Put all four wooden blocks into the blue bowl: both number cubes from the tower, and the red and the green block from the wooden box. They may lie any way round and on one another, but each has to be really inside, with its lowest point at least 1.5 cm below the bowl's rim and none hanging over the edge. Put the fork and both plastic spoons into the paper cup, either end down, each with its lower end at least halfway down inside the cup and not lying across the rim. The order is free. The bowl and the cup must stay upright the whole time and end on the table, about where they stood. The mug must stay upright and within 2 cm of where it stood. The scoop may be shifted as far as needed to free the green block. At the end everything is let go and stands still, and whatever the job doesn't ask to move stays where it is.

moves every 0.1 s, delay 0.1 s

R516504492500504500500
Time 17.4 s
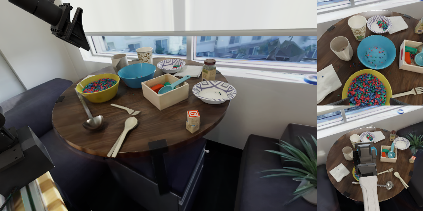C535 R431531387550568553571502430074

R533508485500508501500
R552517471498513503500
R560527464496515506500
R562533459496515507494
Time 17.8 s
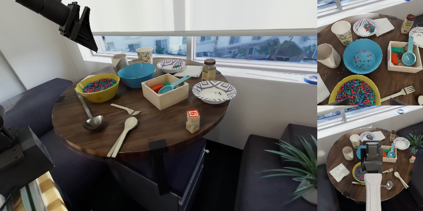C535 R446534378558568544558502419074

R561532459496515507494
R560531459497514507495
R560531459497514507500
R559532457497514507493
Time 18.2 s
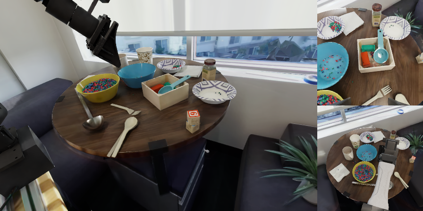C535 R468542362562573528539502408062

R558533457497514508500
R557534457498514508494
R556535456497515508500
R554536455497515508500
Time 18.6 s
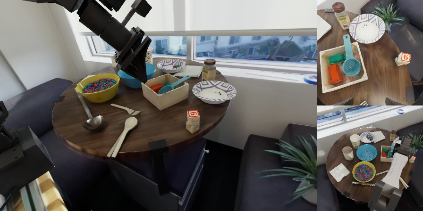C535 R489550348562577517523503403055

R554537454497515509500
R549534458498514507500
R544532463498513505500
R530526473499510504500
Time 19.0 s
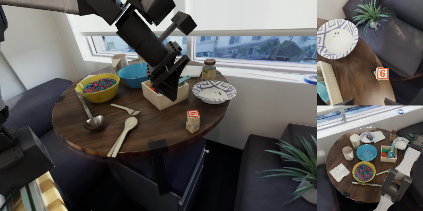C535 R508558335560580506509501400055

R521522482499507503500
R508519489500504504500
R502518493500503504500
R498518495500503505500
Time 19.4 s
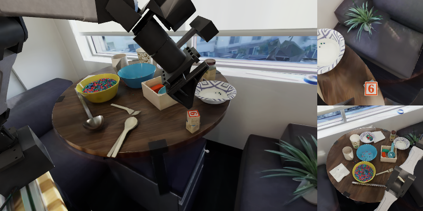C535 R514559331562579504505501400055

R497519496500502505500
R497519496500502505500
R497520496499502506500
R497518496499502505500
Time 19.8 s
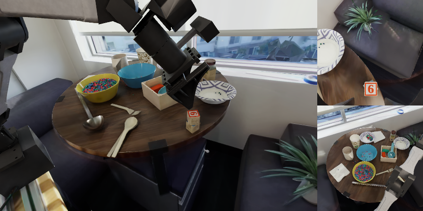C535 R514561331560580503504501400055

R498511496499501503500
R499503498
hold
hold
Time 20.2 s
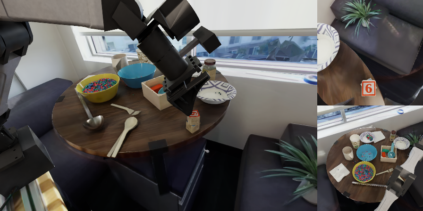C535 R513564330558581502503501400055

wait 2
R509507503501499497500
R519514505501498494500
R518524506501498497500
R507536506500498503500
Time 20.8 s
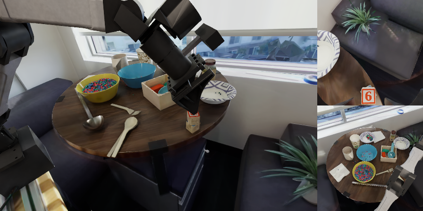C535 R518564330563578502503501400055

R502534505500498505500
R502523505500498503500
R502510505
R502503505
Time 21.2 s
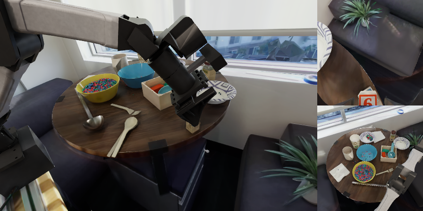C535 R518574330558581502503501400055

R503501504
R503501504
R503501504
R503501505
R503501504501499499460
R501502502501499499460
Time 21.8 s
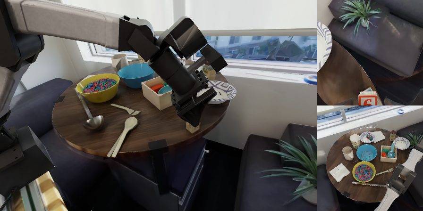C535 R518573330559581502503501400041

R501502501500499500460
R498503501500499501474
R497503501500499501474
R498502500500500501474
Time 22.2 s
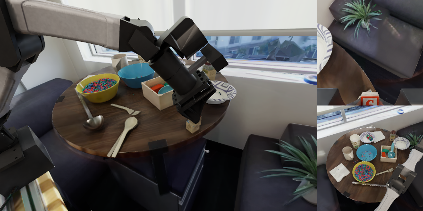C535 R519573330560580502503501400027

R498502500
R498502500
R498502500
R498502500
R498502500
R498502500
R498502500
R498502500
R498502500
R498502500
R498502500
R498502500
R498502500
R492486502500497500490
R486471504500495500490
R476449510499492498490
R473427515499489494490
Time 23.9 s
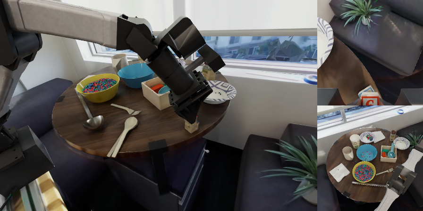C535 R513573331554584503505500400027

R471417534500486490490
R472415551501483487490
R467434567502481490490
R463456575502480495490
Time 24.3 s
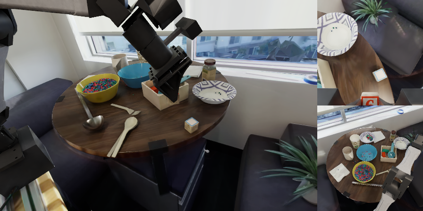C535 R502554343557581511521499402027

R462476577501481498490
R463484576501482499490
R464485576501483499490
R465482575502484498490
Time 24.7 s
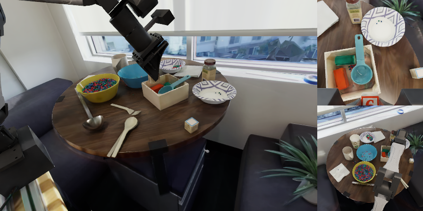C535 R488556370547585522543499410027

R467482575503486496490
R468486574504488496490
R469493573504490496490
R472499574505491496490
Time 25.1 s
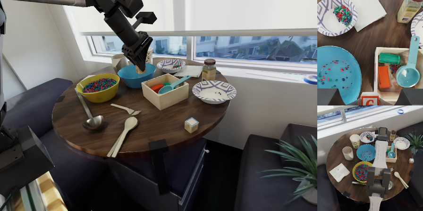C535 R474556395541585532560501420027

R471516565502493498490
R468533556499494502490
R477544534496498505490
R489546518494501505490
